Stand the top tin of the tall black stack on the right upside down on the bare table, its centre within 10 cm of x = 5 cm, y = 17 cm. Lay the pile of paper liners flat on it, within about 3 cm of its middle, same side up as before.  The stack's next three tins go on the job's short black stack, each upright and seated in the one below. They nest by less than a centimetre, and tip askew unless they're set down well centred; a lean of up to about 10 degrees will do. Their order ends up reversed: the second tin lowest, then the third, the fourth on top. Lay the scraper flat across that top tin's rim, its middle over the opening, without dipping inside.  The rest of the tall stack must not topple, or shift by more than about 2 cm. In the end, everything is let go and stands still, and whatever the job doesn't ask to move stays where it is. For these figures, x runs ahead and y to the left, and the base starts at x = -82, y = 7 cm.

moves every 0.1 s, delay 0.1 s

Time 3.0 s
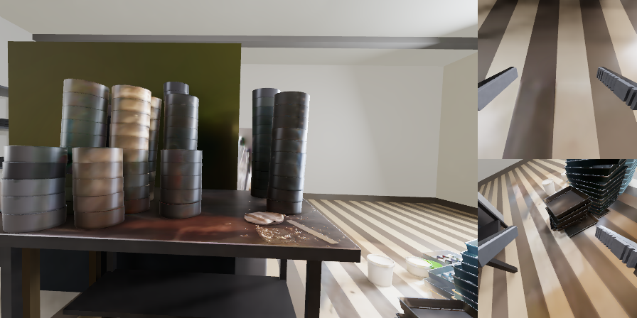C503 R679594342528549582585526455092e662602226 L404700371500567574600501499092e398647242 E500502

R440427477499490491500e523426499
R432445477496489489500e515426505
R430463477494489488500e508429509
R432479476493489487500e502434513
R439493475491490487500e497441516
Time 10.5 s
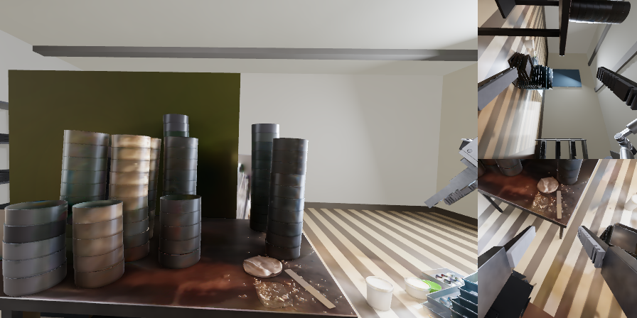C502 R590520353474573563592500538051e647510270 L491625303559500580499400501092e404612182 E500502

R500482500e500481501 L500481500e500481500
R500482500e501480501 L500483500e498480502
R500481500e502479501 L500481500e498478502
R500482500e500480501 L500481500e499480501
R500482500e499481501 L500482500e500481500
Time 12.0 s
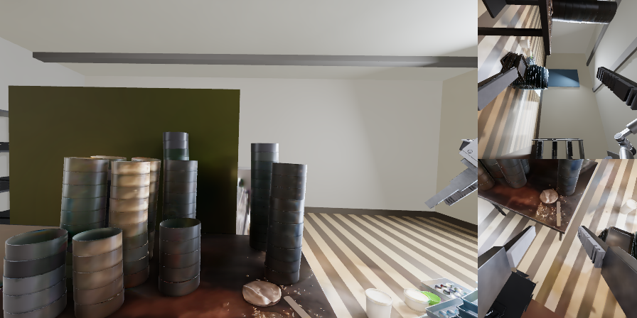C503 R593521353474573563592499538051e650512270 L494626302559500580499400501092e407614182 E500502

R500482500e499480500 L500482500e500481500
R500482500e501480501 L500483500e498480502
R500481500e501479502 L500481500e498478502
R500482501e500480501 L500481500e500480501
R500482501e499481501 L500482500e500481500
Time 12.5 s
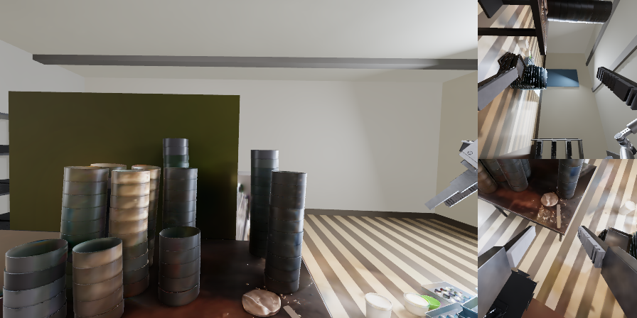C503 R591522356474573563592500539051e648512273 L492627305559500581499400501092e404614185 E500502

R500482500e501480501 L500483500e498480502
R500481499e502479501 L500481500e498478502
R500481500e500480501 L500481500e500480501
R501482501e499481501 L500482500e500481500
R500483500e501481501 L500483499e498481502
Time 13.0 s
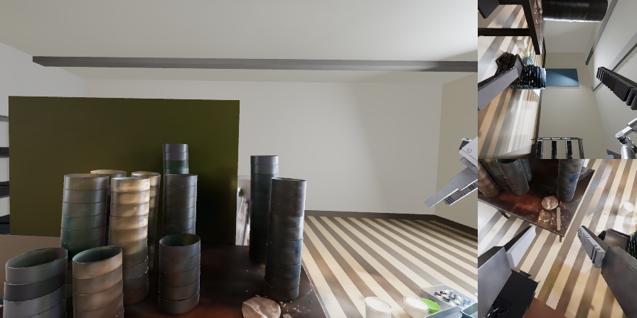C502 R590524353474573563592500538051e647515270 L491629302559500580500400500092e404617181 E500502

R500481500e501479501 L500481500e498479502
R500481500e500480501 L500482500e500480501
R499488500e502486501 L500489500e497486502
R500495500e503492501 L500494500e498491502
Re503497501 Le498495502
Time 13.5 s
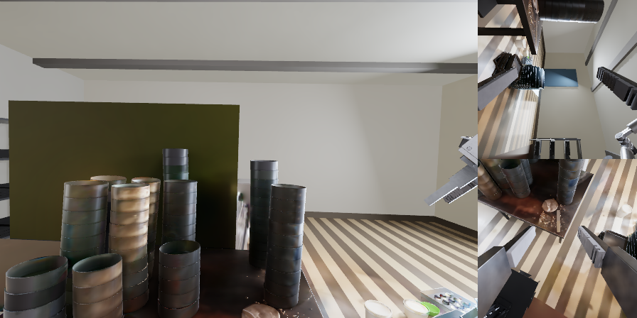C502 R595523354474573563592500539051e652514271 L497629302559500581499400501092e410616181 E500502

Re502497502 Le498496502
Re500497501 Le500497501
Re499498501 Le501499500
hold
hold
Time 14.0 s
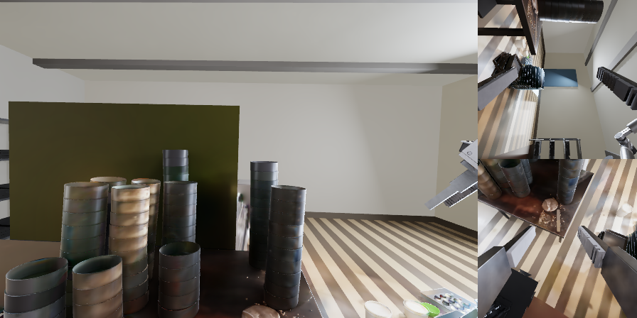C502 R590521352474573563592500538051e647512269 L491626301560500580499400500092e403613181 E500503

hold
hold
E480683
E480683
E492641
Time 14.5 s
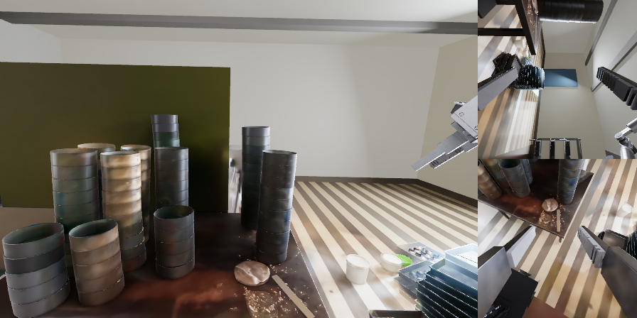C511 R585523353473573562591500541051e644513271 L487628300558500582499400500092e402615178 E498514

E499571
E499518
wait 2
B505502500
B510503500
B514504500
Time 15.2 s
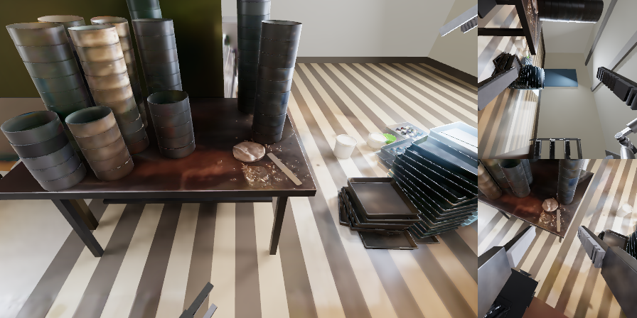C539 R585517352471573562590500543051e647507272 L489622296555500583499400500092e408609172 E496539

B517505500
B518506500
B518506500
B518506500
B518506500
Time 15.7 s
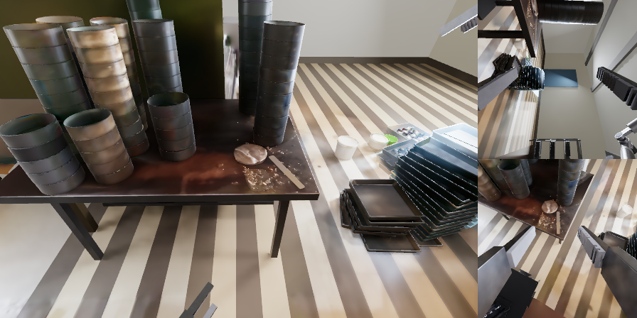C539 R583516352470573561590500544051e645507273 L487621295554500584499400500092e407609170 E496539

B518506500
B518506500
B518505500
B518505500
B518505500
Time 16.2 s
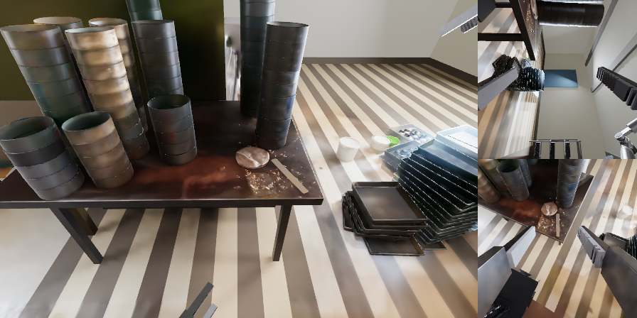C539 R587518350471573561590500544051e648508271 L491622294555500584499400500092e410610169 E496539

B518506500
B518506500
B518506500
B518506500
B518506500
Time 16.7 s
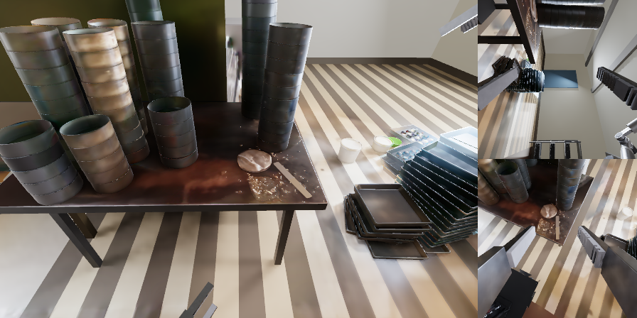C538 R586517351471573562590500543051e647507270 L489621295555500583499400500092e408609171 E496539

B518506500
B518506500
B518505500
B518505500
B518505500
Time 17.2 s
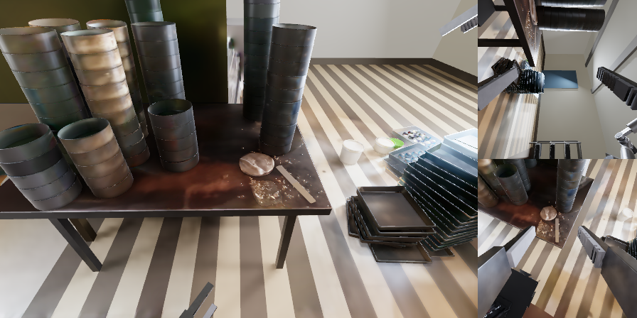C539 R584517352470573561590500544051e645507272 L488622295554500584499400500092e407609170 E496539

B518506500
B518506500
B518506500
B518506500
B518506500
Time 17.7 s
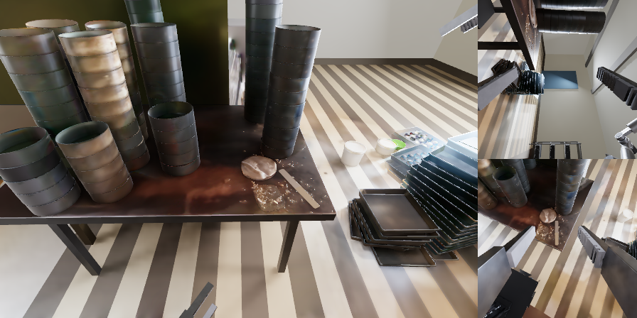C538 R583517353470573561590500544051e645507274 L487621297555500584499400500092e406609172 E496539

B518506500
B518506500
B518506500
B518505501
B518505500
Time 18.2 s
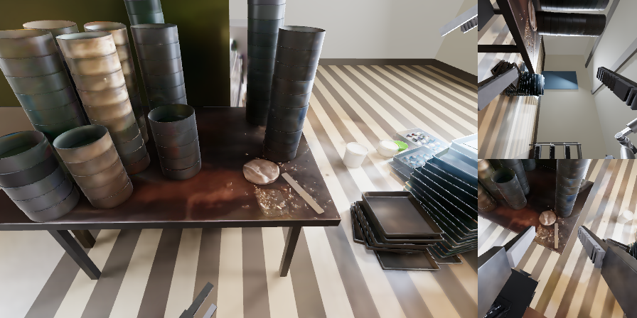C539 R586515352470573561590500544051e648506273 L490620296554500584499400500092e410608171 E496539

B518505500
B518506500
B518506500
B518506500
B518506500
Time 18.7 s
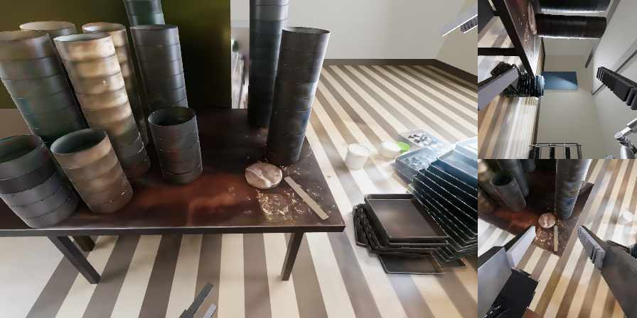C539 R583516351470573561590500544051e645507271 L487621295555500584499400500092e407609170 E496539

B518506500
B518506500
B518506500
B518505500
B518505500
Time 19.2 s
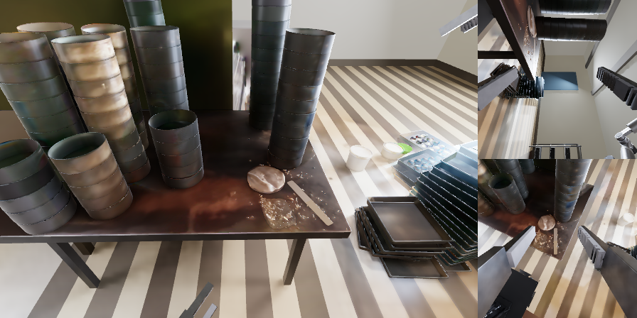C539 R583516350471573561590500543050e645507270 L487621294555500584499400500092e406608169 E496539

B518505500
B518506500
B518506500
B518506500
B518506500
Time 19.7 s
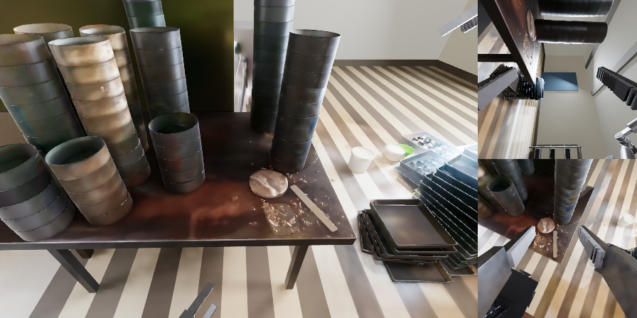C539 R584516353470573561589500545050e647507274 L489621295554500584499400500092e410609170 E496539

B518506500
B518506500
B518506500
B518506500
B518505500
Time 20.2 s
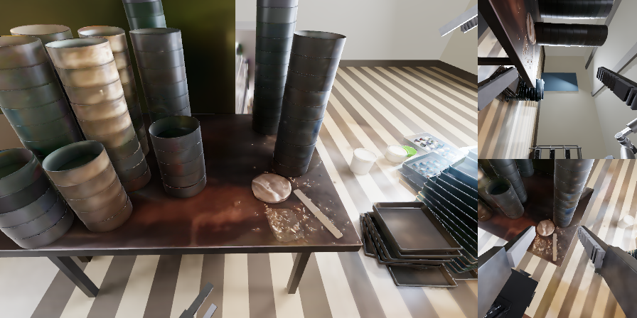C538 R585514355470573561590500544050e647505276 L489619299555500584499400500092e409606174 E496539

B518505500
B518505500
B518506500
B518506500
B518506500
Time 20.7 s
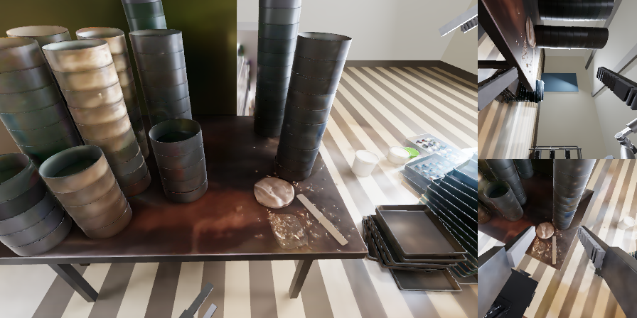C539 R583517352470573561590500545050e645508273 L487622294554500584499400500092e408609169 E496539

B518506500
B518506500
B518506500
B518506500
B519505500
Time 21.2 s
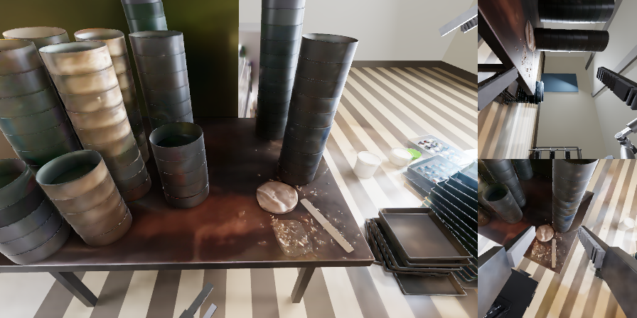C539 R582522354471573561590500543050e644512274 L486626298555500584499400500092e405614173 E496539

B518505500
B518505500
B518506500
B518506500
B518506500
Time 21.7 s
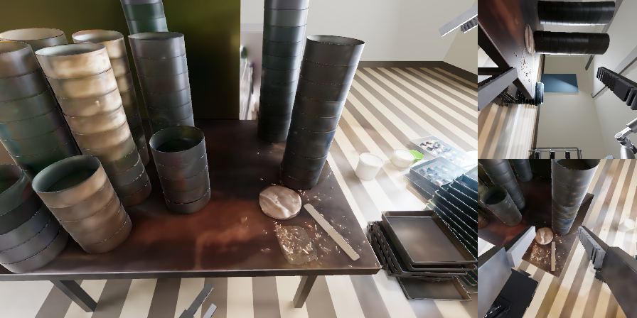C539 R586515353470573561590500544050e648506273 L491620296554500584499400500092e410607171 E496539

B518506500
B518506500
B518506500
B518506500
B518505500
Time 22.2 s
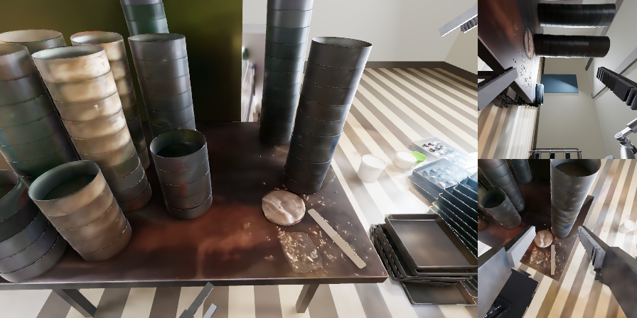C539 R585515354470573561589500545050e648505275 L489619296553500585499400500092e411607170 E496539

B518505500
B518505500
B518506500
B518506500
B518506500
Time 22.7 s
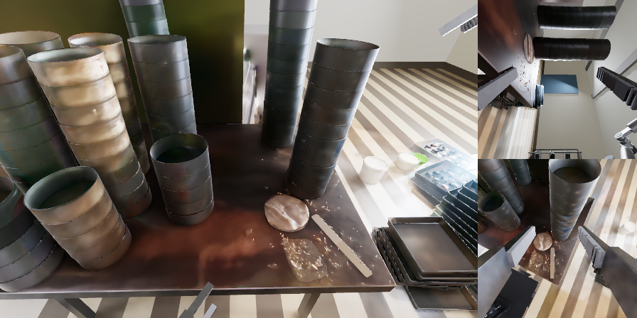C538 R585514353471573562590500543050e646505273 L489619298555500583499400500092e407606173 E496539

B518506500
B518506500
B518506500
B518506500
B518506500
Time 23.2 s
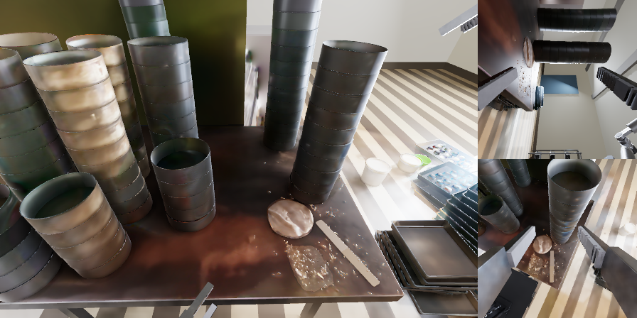C539 R584516350470573561590500544050e646506271 L488621294555500584499400500092e408608169 E496539

B518505500
B518505500
B518505500
B518506500
B518506500
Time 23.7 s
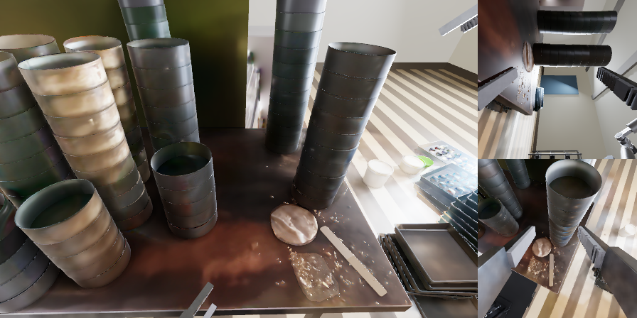C539 R585517350470573561590500544050e647508271 L489622294554500584499400500092e409610169 E496539

B518506500
B519506500
B518506500
B518506500
B518506500
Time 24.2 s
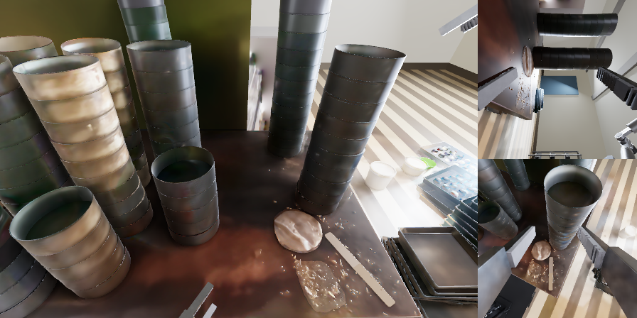C538 R587515352471573562591500542050e647505271 L490619297556500583499400500092e407607173 E496539

B518505500
B518505500
B514504500
B509503500
hold
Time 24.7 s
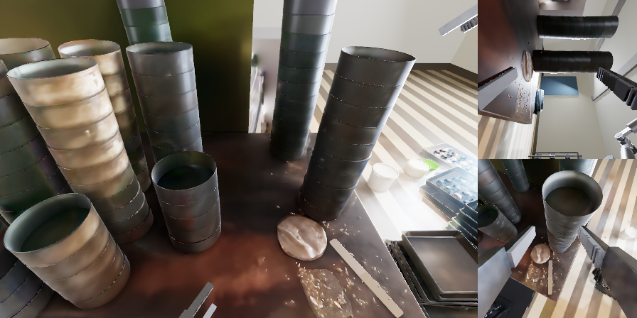C539 R584516353470573561590500544050e646507273 L488621296555500584499400500092e408608171 E496539

hold
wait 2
R503502508500503500500
R505506516499506500500
R511513534499512501494
R516518548500518502494
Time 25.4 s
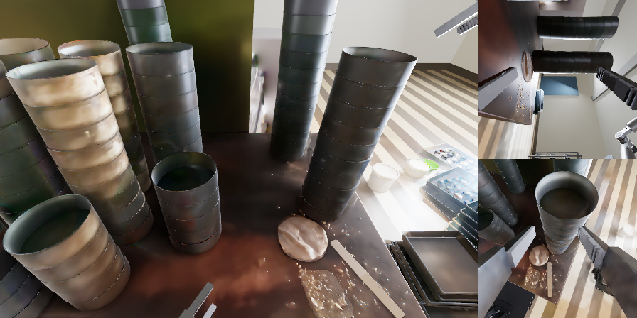C539 R586518357474573563593500538049e645507274 L488621296555500584499400500092e408608171 E496539

R518522554499520502492
R518523556499521502494
R513525546499515501495
R507527535500509500500
R502527523500505500500
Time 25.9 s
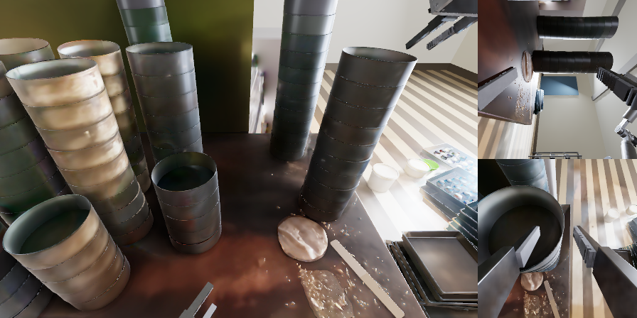C539 R595530383493573568600504506040e639508283 L488621296555500584499400500092e408608171 E496539

R499526515
R499518509
R500512506
R500505503500500500461
R500501501500500500461
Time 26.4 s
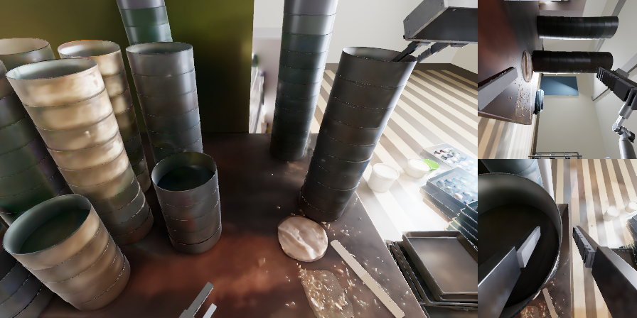C539 R595540390495573568600504503034e639511287 L488621296555500584499400500092e408608171 E496539

R500499500500500500471
R500499500500500500485
R500499500500500500494
R500499500500500500494
R500500500500500500494
R500495500
R500490501
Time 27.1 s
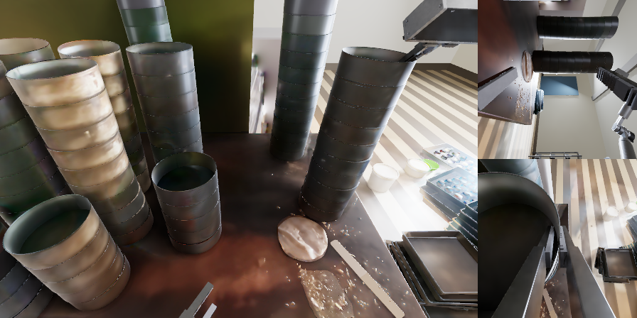C539 R596540390495573568600504503007e639511287 L488621296555500584499400500092e408608171 E496539

R500481501
R501474501
R500478501
R499486500
R500493500
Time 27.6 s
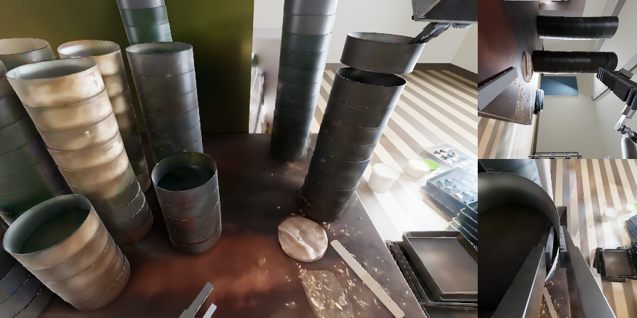C539 R596532390496574568600503503007e635508288 L488621296555500584499400500092e408608171 E496539

R500497500
hold
hold
R495499493500498500494
R490499486500496500494
R480499470501492499494
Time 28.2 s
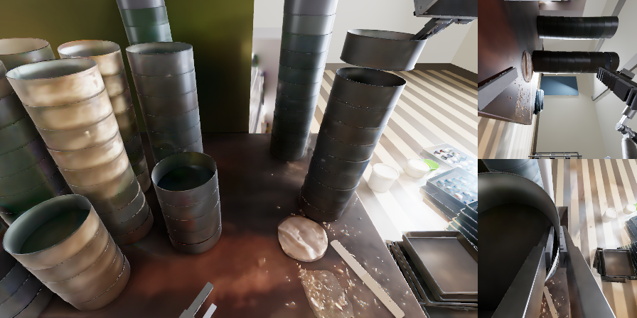C539 R595530389494574567600503505007e635507287 L488621296555500584499400500092e408608171 E496539

R472498457502489499494
R468497451502487499494
R467498449501487499494
R465503450501486499494
R464508452502486499494
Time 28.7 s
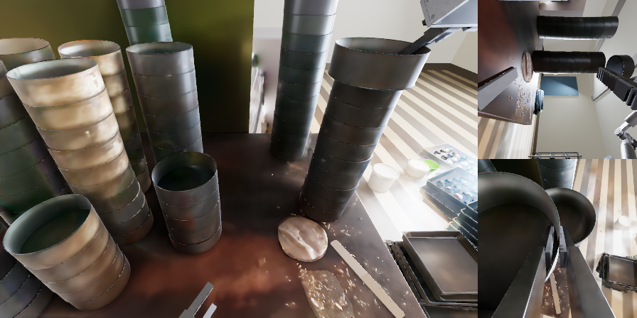C539 R578530366481572566596501526007e642508279 L488621296555500584499400500092e408608171 E496539

R464523462502488499494
R464536470501489499494
R467546480500490500494
R469550487500491500494
R469552488500491500494
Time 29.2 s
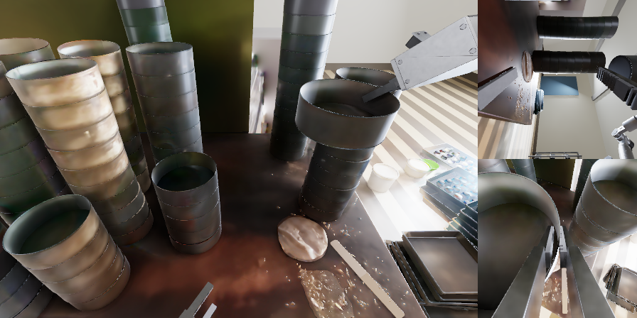C539 R558547349468571562589500546007e646511279 L488621296555500584499400500092e408608171 E496539

R469552488500491500494
R469553488500491500494
R468552488500491500494
R469552488499491500494
R469553488499492499494
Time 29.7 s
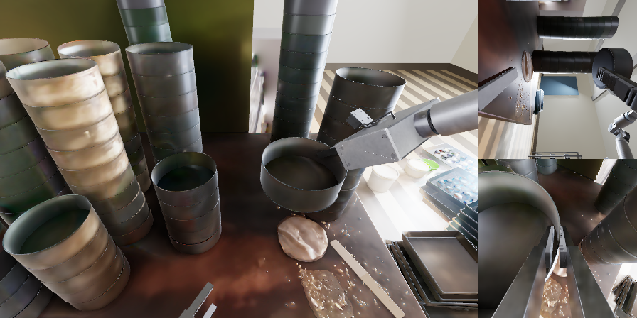C539 R542575344458571556580500560007e643517288 L488621296555500584499400500092e408608171 E496539

R468553487500492499494
R468553487500491500494
R468553487500490500494
R468553487500491500494
R469551487500491500494
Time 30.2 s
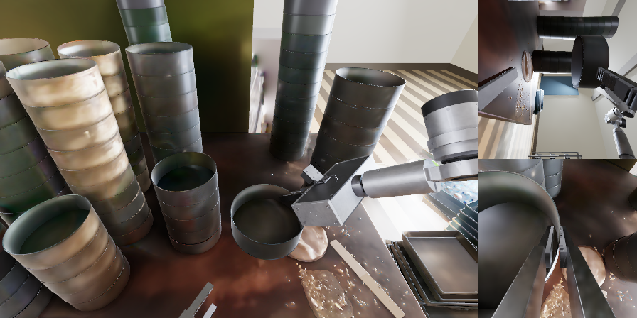C539 R525603339450571550570500571007e632526303 L488621296555500584499400500092e408608171 E496539

R471549488500491500494
R479535491500494500494
R487522493499497499494
R494509497
R498502499
